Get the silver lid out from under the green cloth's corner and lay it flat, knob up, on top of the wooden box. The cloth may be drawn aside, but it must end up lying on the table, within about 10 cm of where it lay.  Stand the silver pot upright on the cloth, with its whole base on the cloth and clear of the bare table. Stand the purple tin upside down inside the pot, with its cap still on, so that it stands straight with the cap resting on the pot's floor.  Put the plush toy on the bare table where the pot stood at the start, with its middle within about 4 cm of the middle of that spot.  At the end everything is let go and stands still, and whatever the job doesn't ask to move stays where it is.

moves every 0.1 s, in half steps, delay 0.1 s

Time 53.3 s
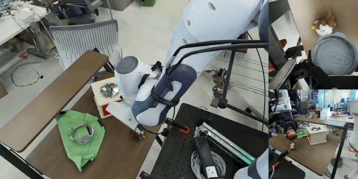C547 R505679370518597517425502566065e558529318

R406520450552534455490
R384536431556540444490
R362556416558538440490
R363590418546528452490
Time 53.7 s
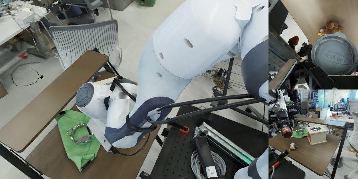C547 R497677358546584530441503581065e545539306

R374622427533518464490
R412632461518510477490
R444622489510504487490
R465596505503500493490e453614493
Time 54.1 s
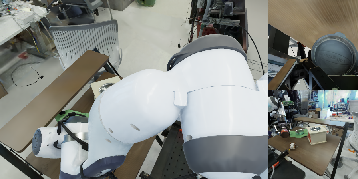C547 R485692348559572536449499586065e530560298

R476570505e469580496
R477542503
R478526500
R479518498497494497490
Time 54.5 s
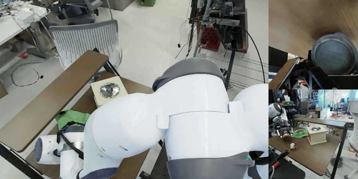C547 R484699349561571536451498587065e526569297

R483516495497494497490
R484516496497494497490
R486518496497494497490
R488518497497494497490
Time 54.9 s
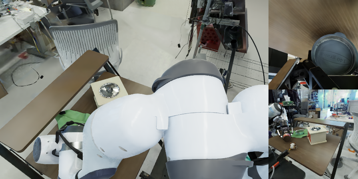C547 R483699349560571536451499587065e526569297

R492514499499496497490
R494510500499496497524
R495508502500498500525
R499482502500500500525
